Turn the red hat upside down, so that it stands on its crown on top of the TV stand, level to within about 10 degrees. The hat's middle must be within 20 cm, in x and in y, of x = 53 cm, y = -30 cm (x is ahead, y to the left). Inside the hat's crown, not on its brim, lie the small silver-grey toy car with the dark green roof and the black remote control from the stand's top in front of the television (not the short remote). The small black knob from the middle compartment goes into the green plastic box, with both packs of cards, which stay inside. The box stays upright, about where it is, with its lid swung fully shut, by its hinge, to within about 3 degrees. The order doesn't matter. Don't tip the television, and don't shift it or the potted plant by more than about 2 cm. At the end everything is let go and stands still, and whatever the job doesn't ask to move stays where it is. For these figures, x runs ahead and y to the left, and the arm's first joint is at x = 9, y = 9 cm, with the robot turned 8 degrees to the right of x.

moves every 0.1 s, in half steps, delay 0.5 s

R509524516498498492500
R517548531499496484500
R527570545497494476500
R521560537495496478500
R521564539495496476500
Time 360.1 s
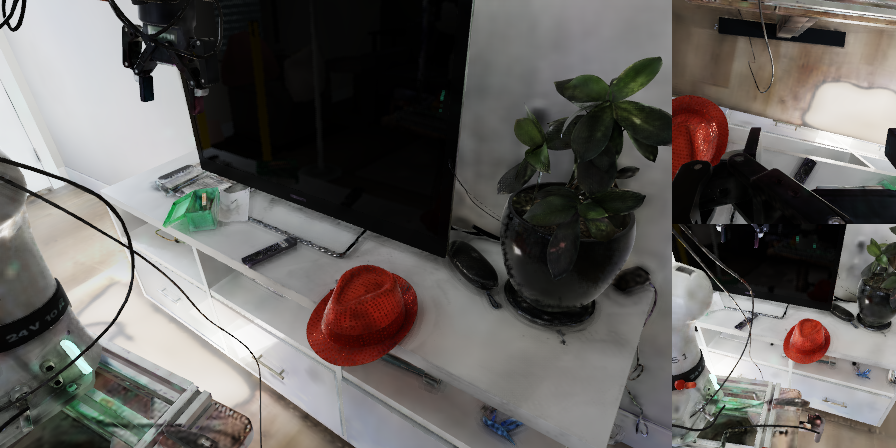C533 R435548409479597490410485540087e366472330

R527566541495496474500
R530576547497496470500
R523558535497498478500
R521562535497496476500
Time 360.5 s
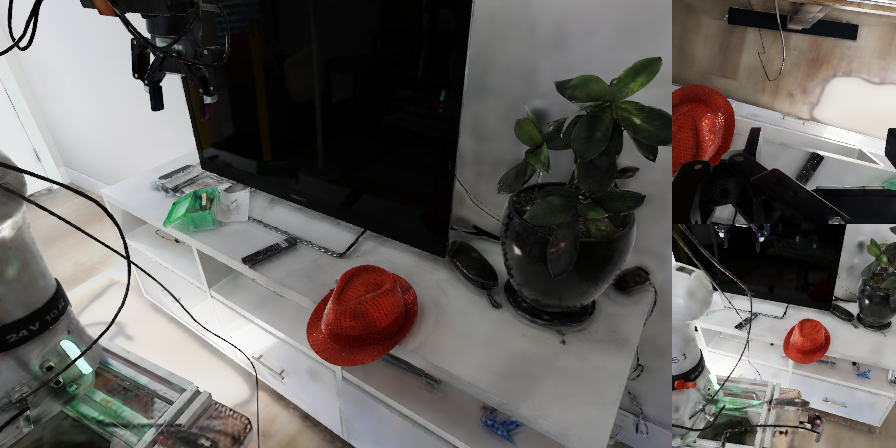C533 R437554413485598490408490538087e367471332

R525566537497496474500
R529576543497494468500
R521562533497496476500
R521566531497496476500
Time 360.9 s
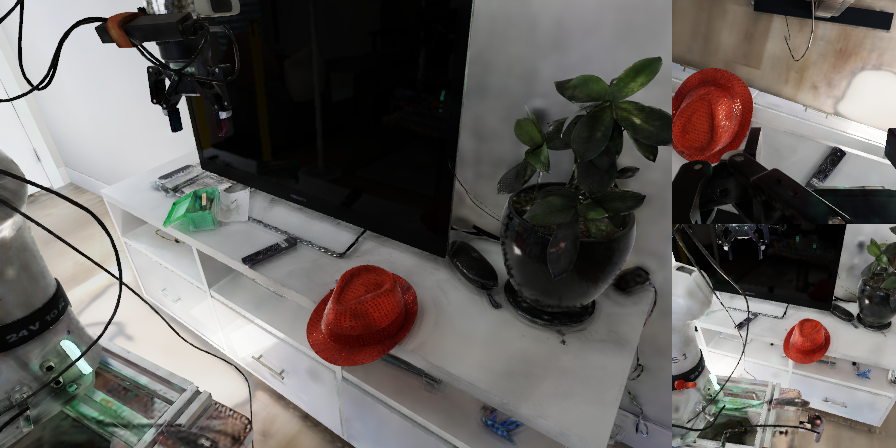C533 R441563419497599487407502536087e369469336

R527570531497496472500
R531580535497496468500
R523564525497498476500
R521568525497496474500
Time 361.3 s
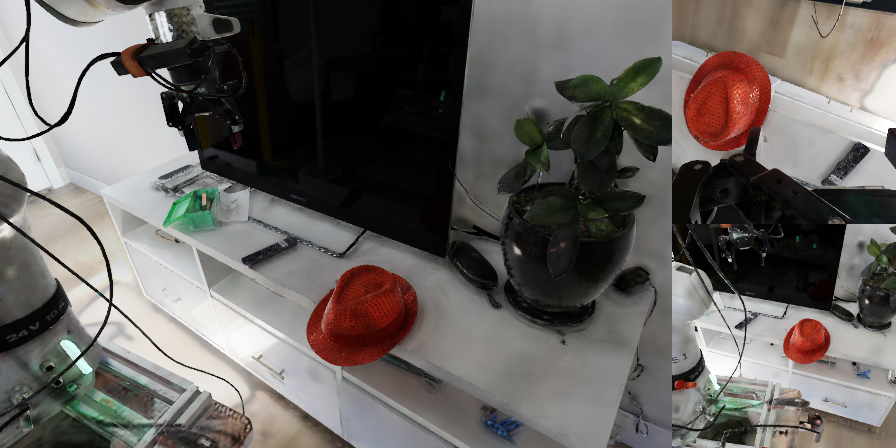C533 R444573424510599486407514533087e371467342

R527572525497496470500
R529580527497494468500
R525592527497494466500
R523598527497492466500
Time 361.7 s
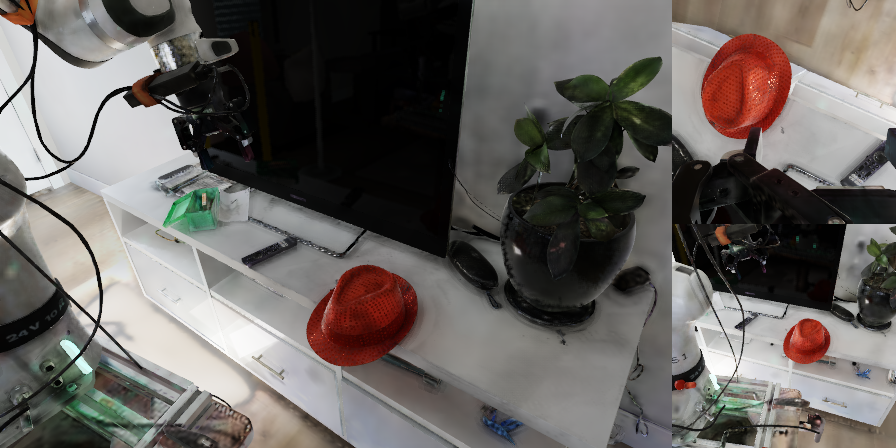C533 R447583429523596485408527530087e374465350

R521594525499494470500
R521596525499494470469
R525594527499494468469
R525584527499494470472
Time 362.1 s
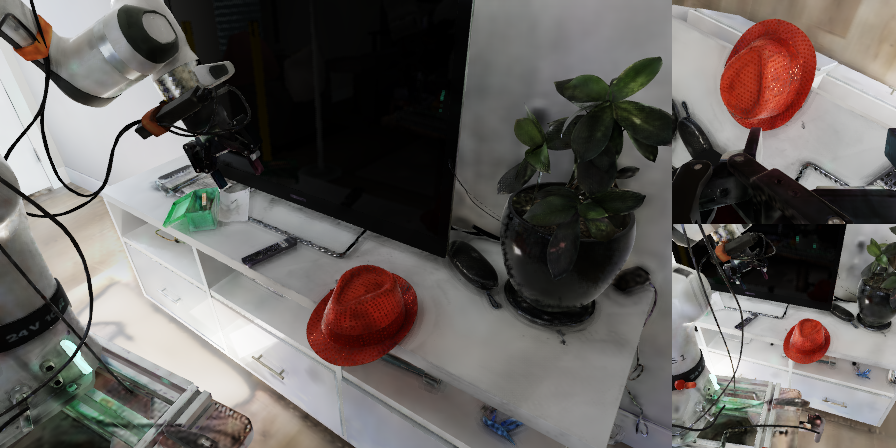C533 R451593432539591483413542526087e378464360

R527588523497494468481
R529590521497494464490
R525580521499494466500
R521588517499494464500
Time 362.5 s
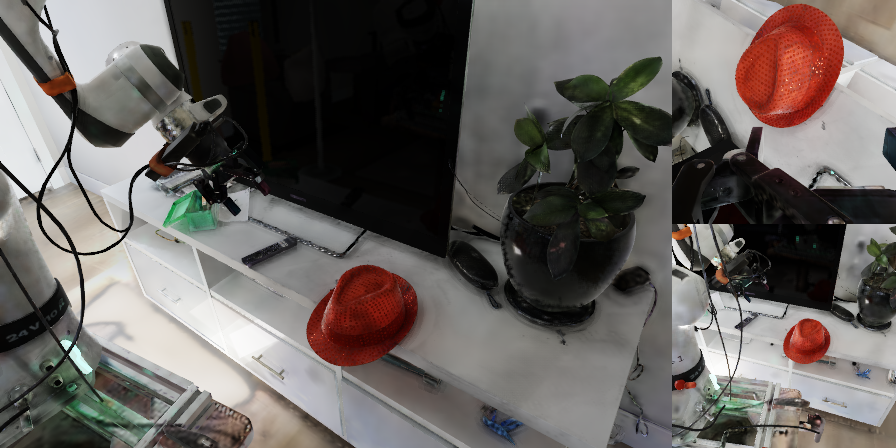C533 R454606433555582483421558520080e387465375

R520590515497492462500
R518580513499492466500
R516586509499492466500
R518590503497492462500
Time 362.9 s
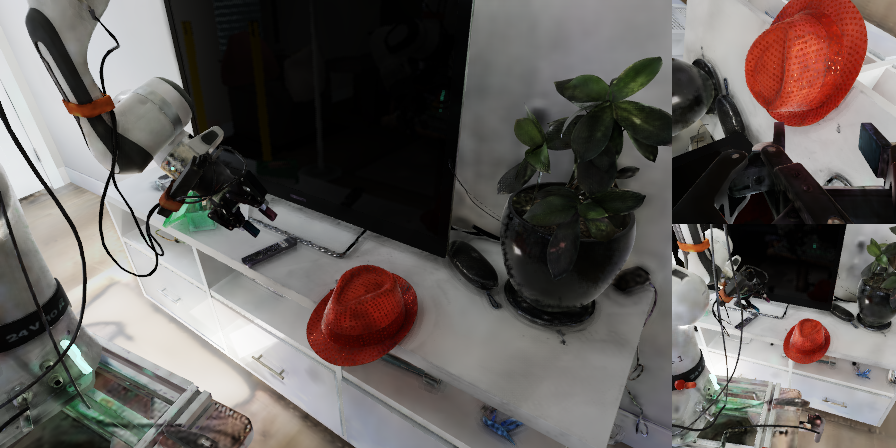C533 R457618434569571484431570516056e398470389

R518580501497492466500
R516588493497492464500
R516592489497490462500
R516578489499490466500
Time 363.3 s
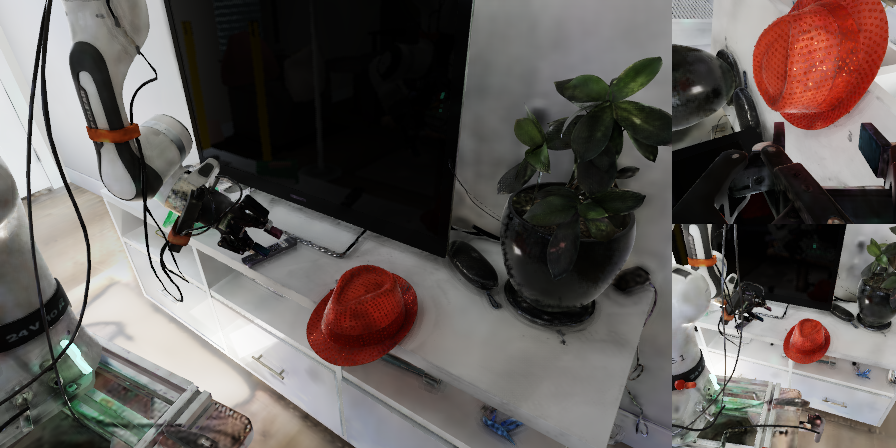C533 R459629433581558486444582512056e408480404

R513584484497490464500
R515586480497490460500
R513576484497490464500
R513582480497490462500
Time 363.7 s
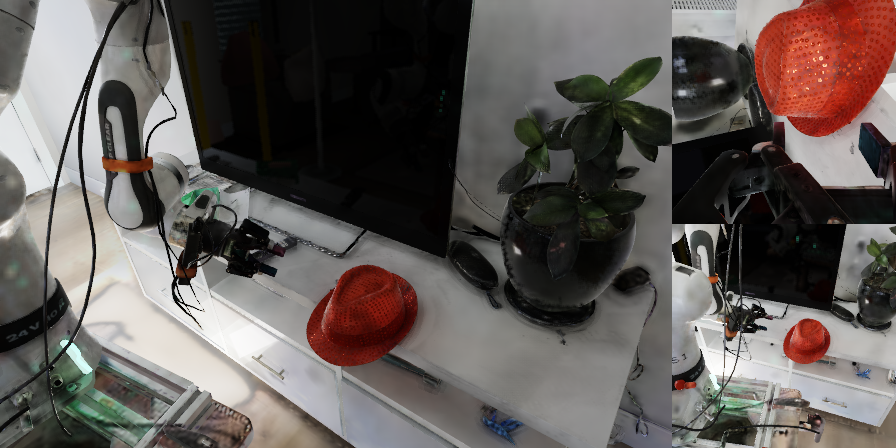C533 R461640431590542488458591508056e413495419

R511578478497490462500
R511572478497492464500
R509554482499496472500
R507544484499498476500
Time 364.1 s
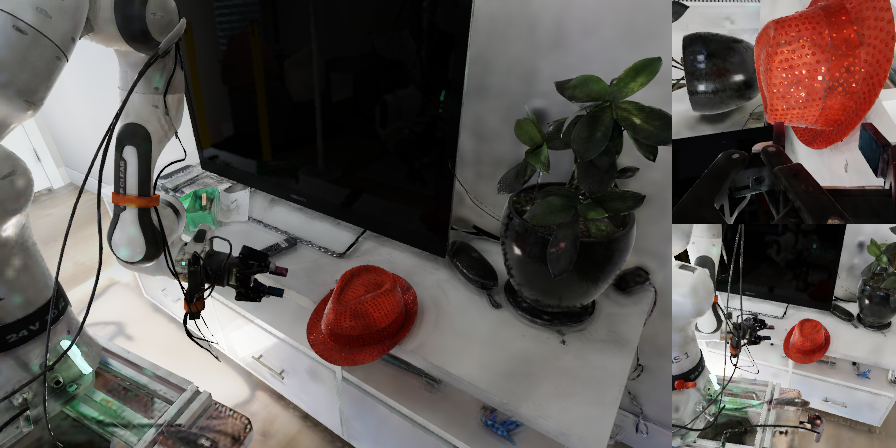C533 R463650428596526491474597505056e413515432

R506534488501498478500
R506528488501498478500
R504524488501498480500
R502522488501500482500
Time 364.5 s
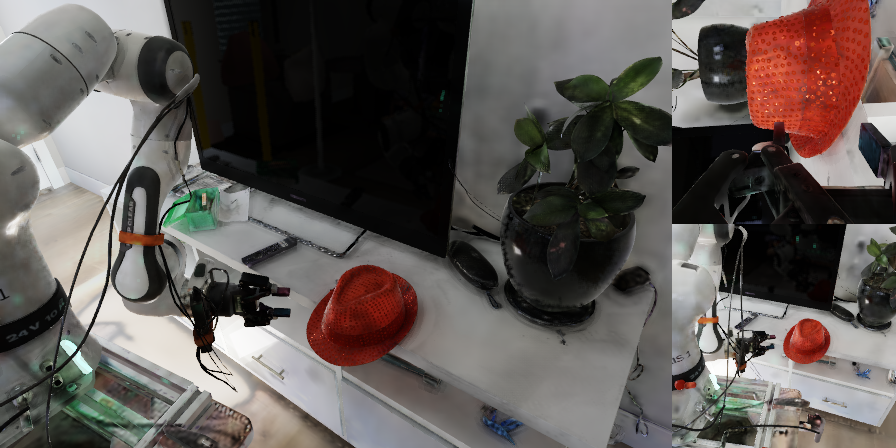C533 R464661424599510497490599502056e410536439

R500518488501500484500
R500516488501500484500
R500514488501500484500
R500514488500500486500
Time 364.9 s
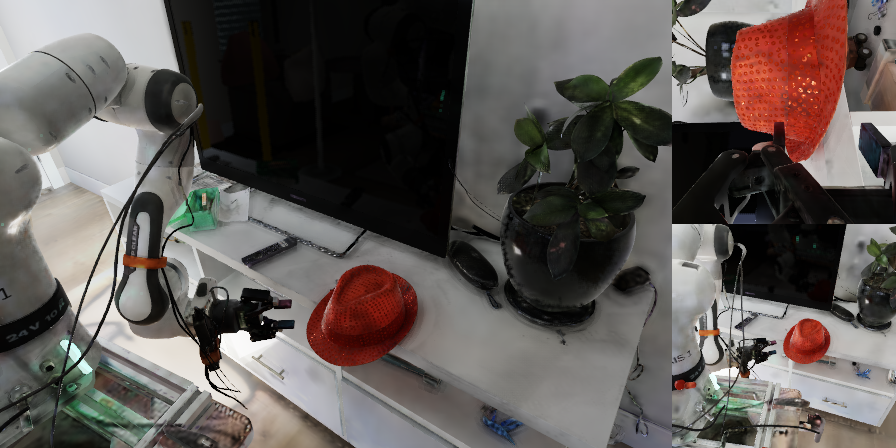C533 R465667423600502499498600501056e408549441

R500508490500500488500
R500504492502500490500
R498498494502500492500
R498494496502502494500
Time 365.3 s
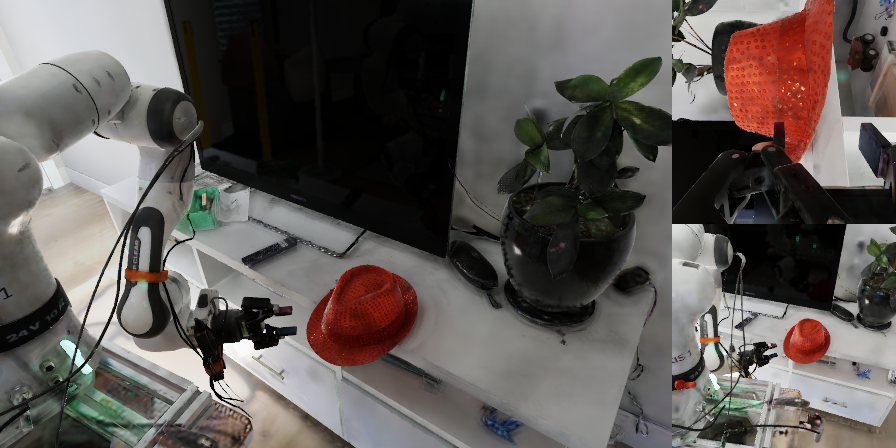C533 R465670421600496500504600500056e406556440

R498492496
R498492496
R498494496
R498498498
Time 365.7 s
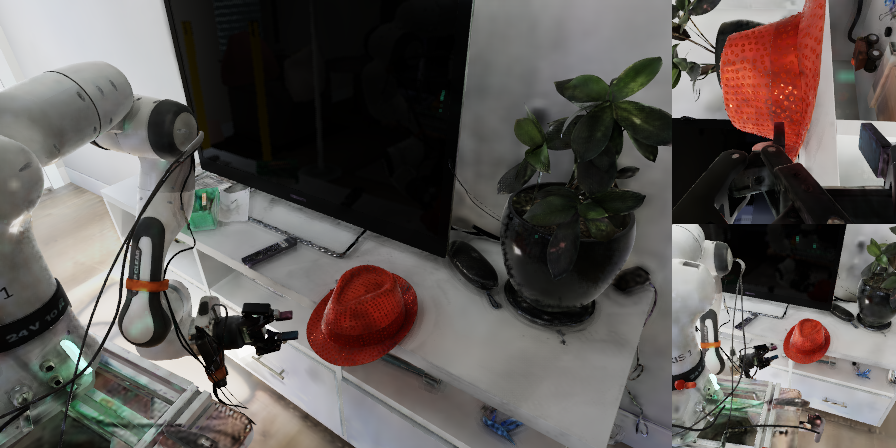C533 R465672421600493501507600500056e405561440

hold
hold
hold
hold
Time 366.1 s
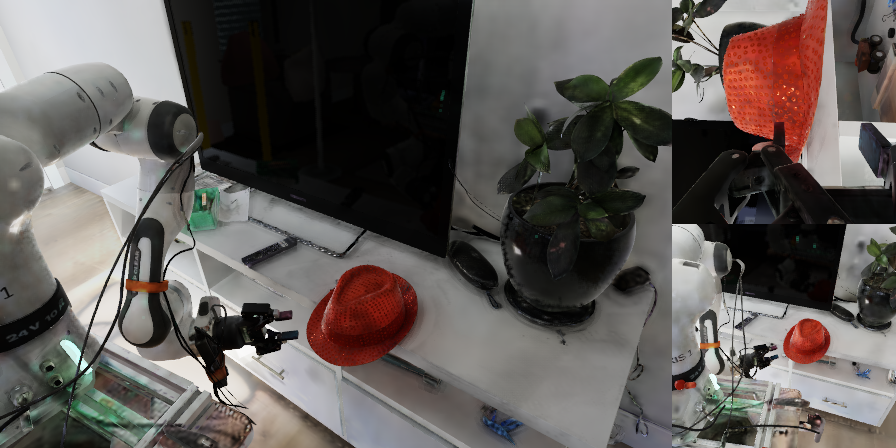C533 R465672420600492500508600500056e405561440

hold
hold
R518498499500500500492
R534494499500500500492
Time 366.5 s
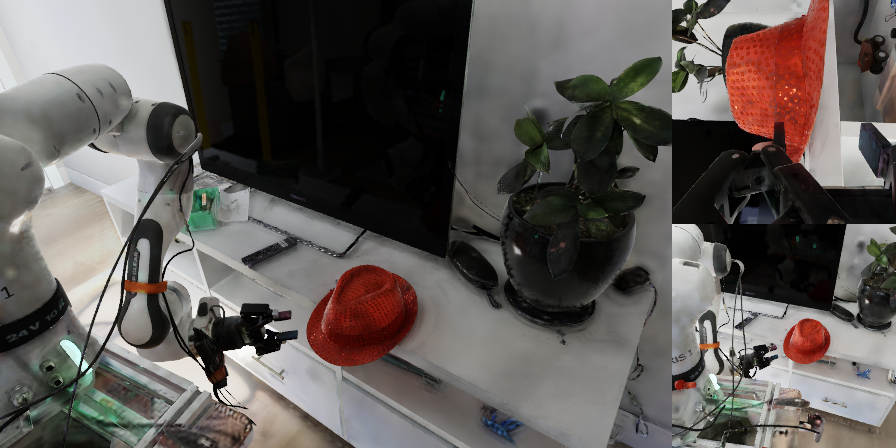C533 R465671420600491500509600501056e404562440

R550494500500500500494
R556496502
R560502504
R562506504500500508500
R546508503500500508500
R528510503500502510500
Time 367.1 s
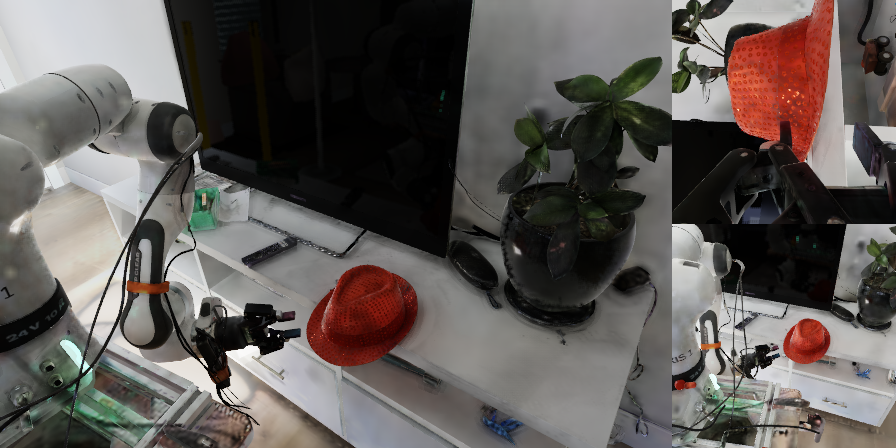C533 R467670420599489500511599500048e404562440

R514512502498502510460
R506512504498500512460
R506512504498500512460
R506512504498500512464
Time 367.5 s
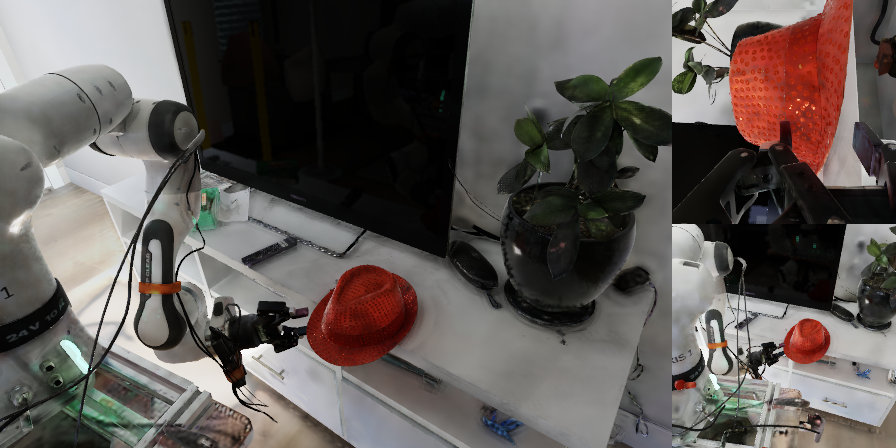C533 R475668420599485501515599501048e406562440

R506506502498502510474
R506500498498502506483
R502498498498502504492
R500498498498500502495
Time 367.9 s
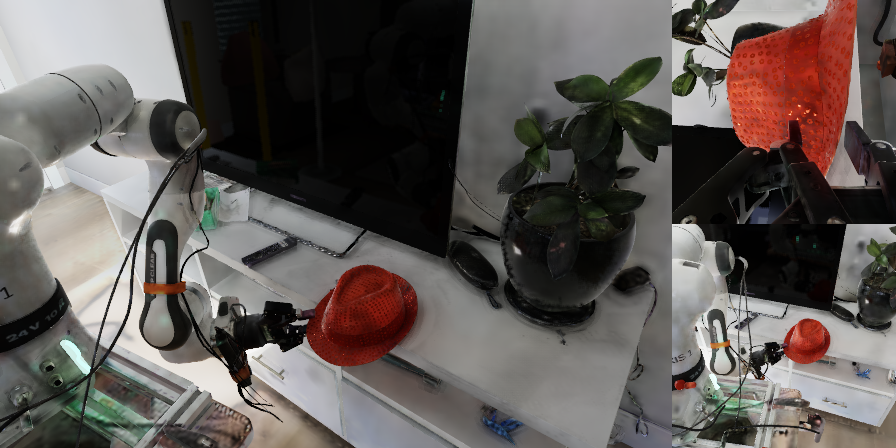C533 R477668420599485500515599501032e407562439

R496498500
R496498500
R496500502
hold
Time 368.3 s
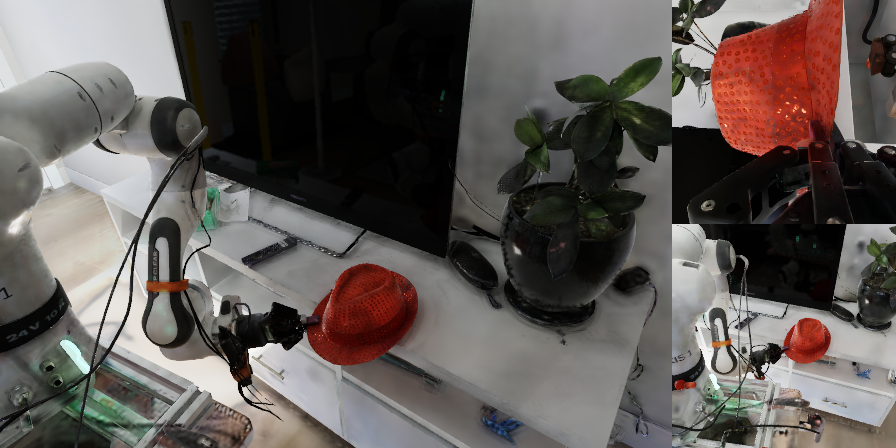C533 R478670420599489500511599501005e408561439

hold
hold
hold
hold
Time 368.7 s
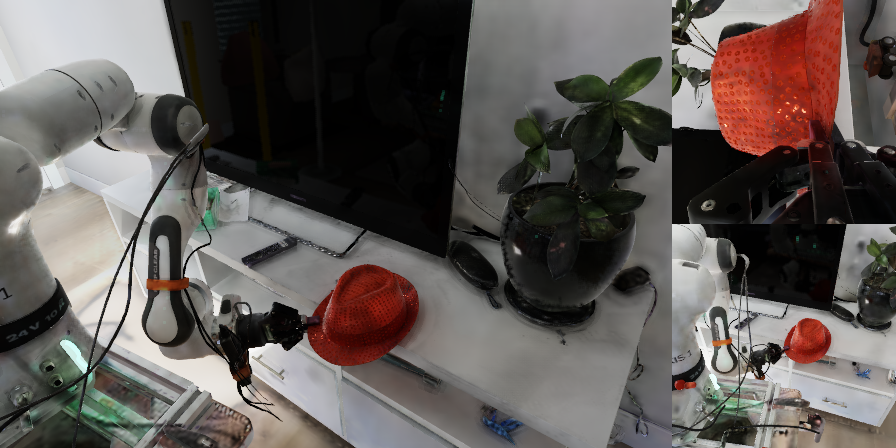C533 R478670420600490500510600500005e409559439

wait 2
R502452502
R504404502498500498496
R518362503494496500496
R532336501488494504496
R554334498480488507496
R570344494474486513496
R588362491467484519496
R596374489463482521496
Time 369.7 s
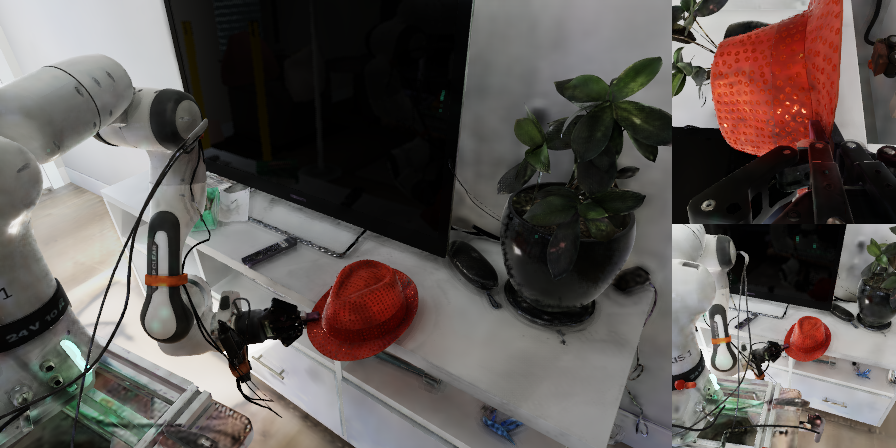C533 R478665421599490500510599500005e409555440

R566410488473488517496
R530444487486496512496
R500476492494500508496
R490498500496500506496
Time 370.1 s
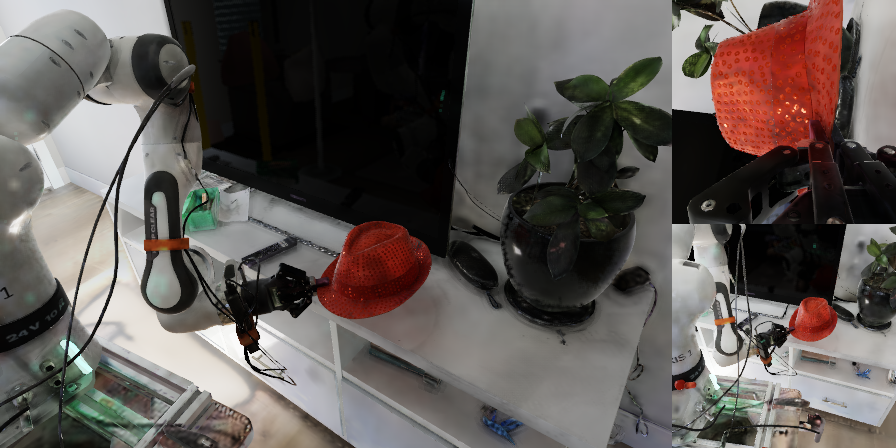C533 R487643423599490509511599491005e409534439

R494504502
R498504502
hold
hold
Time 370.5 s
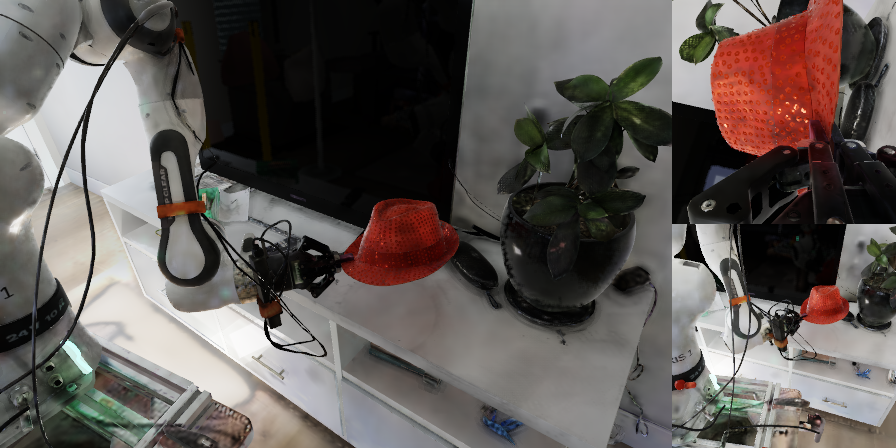C533 R499630422599497516506598479005e411517434

R504496500
R504496500
R504496498
R502496498
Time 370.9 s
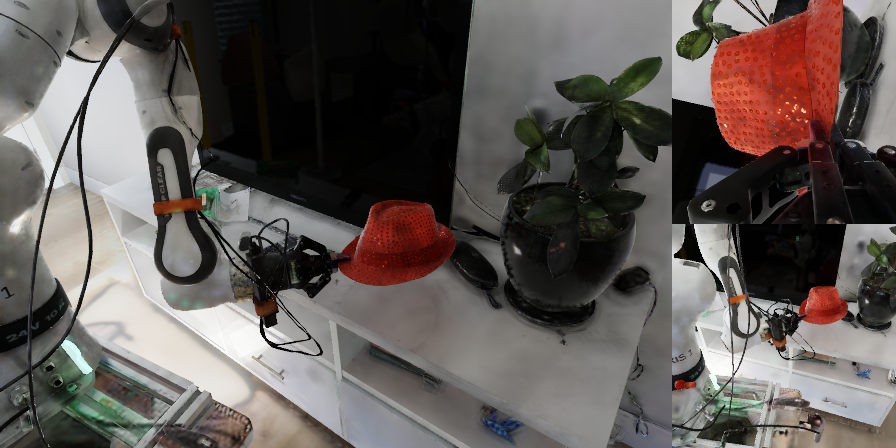C533 R497630422599499516504597478005e410516434

hold
hold
hold
hold
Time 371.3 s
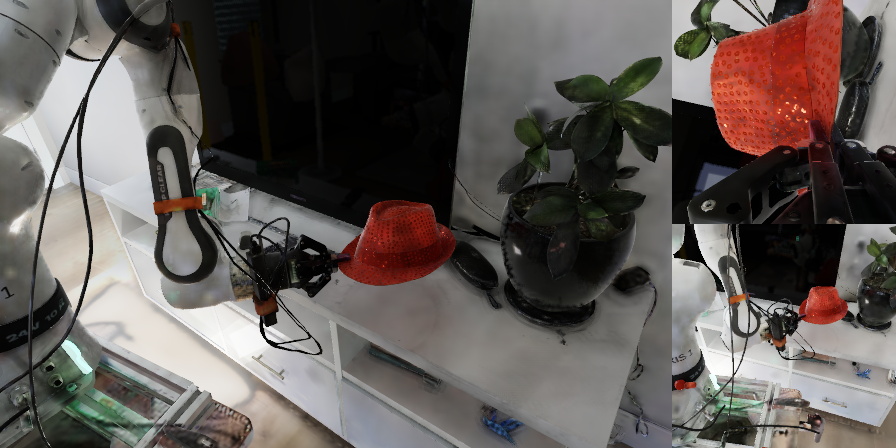C533 R497630422599500516504597478005e410515434

hold
R500500500454500493496
R500500500406500485496
R500500502373498480496
R498502504357498475496
R498502502351498473496
R498504500347498471496
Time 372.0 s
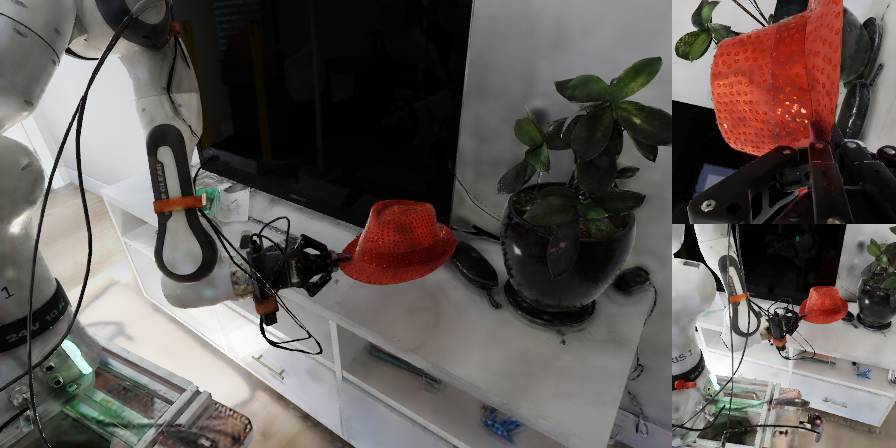C533 R498630422599500515504597475005e410515434

R498504496345500471496
R500504496345500469496
R502502496345498469496
R502502496345498469496
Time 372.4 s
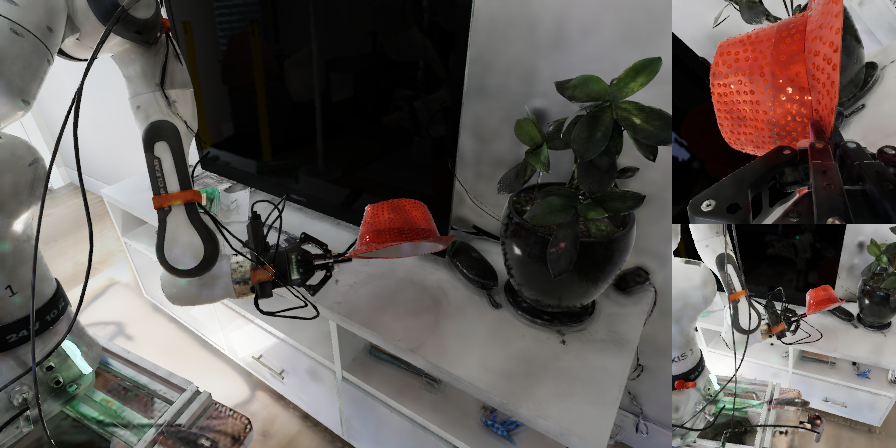C533 R498629422599501516512563423005e405515435

R504502496347498469496
R504500498347498469496
R506500500347498467496
R506498500345498467496
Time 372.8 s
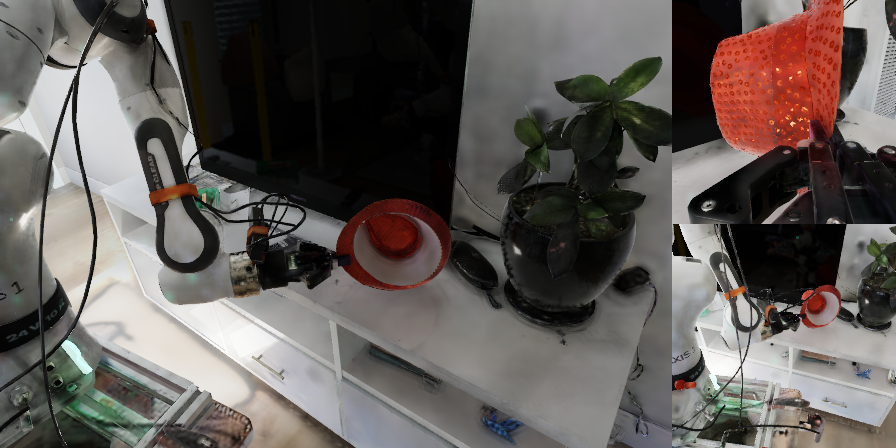C533 R497630422599503517517486402005e397516438

R504524500391496478496
R504544502436496488496
R506556500470496495496
R510548500486498496496
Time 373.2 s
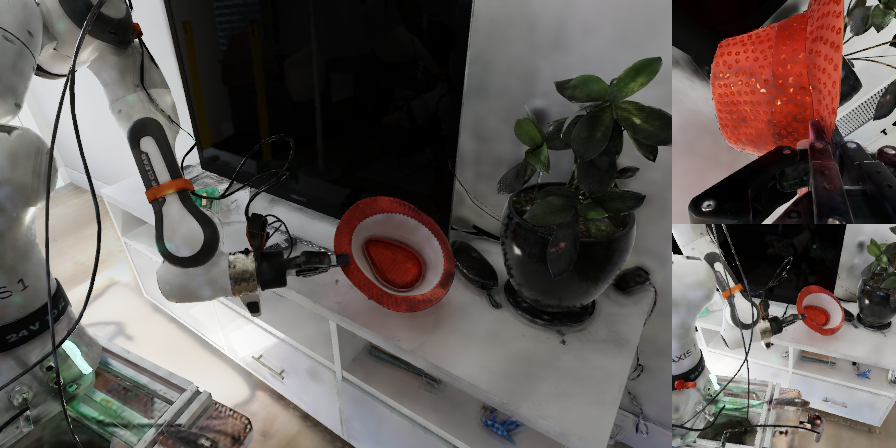C533 R497630422599504517512418444005e390519440

R510546500494500496496
R510544502
R510542500500502498496
R510540498
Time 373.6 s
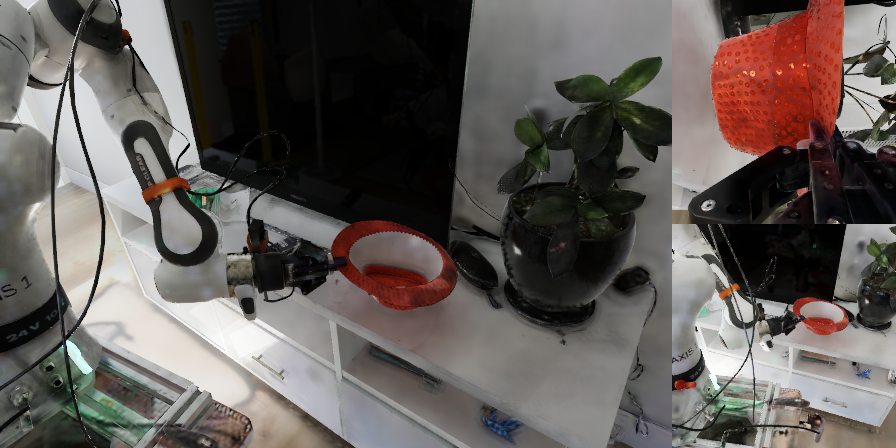C533 R495633421598506517507400495005e384522442

R510536496
R510534498
R510534498
R510532496
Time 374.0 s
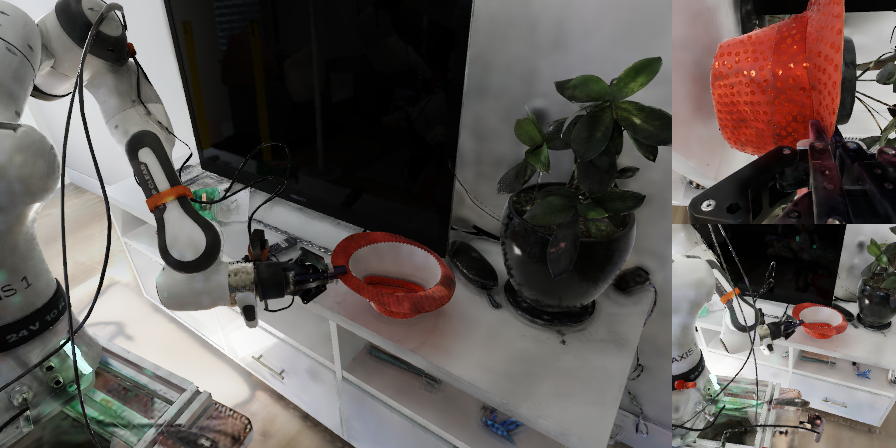C533 R495638421598507519508400499005e384527443

R510528496502502494496
R510522496502502494496
R510516496502502494496
R510512496502502494496
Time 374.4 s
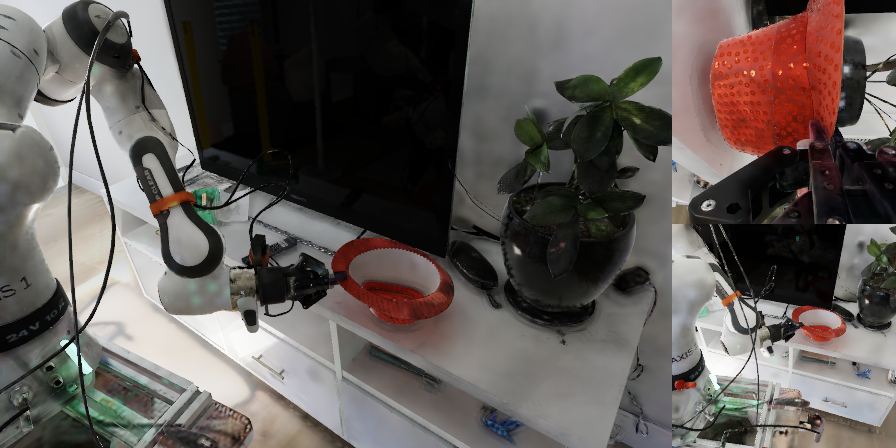C533 R495642422598509519509400500005e385530444

R510512496502502494496
R510512496502502494530
R508512496502502494530
R506510498502500496528
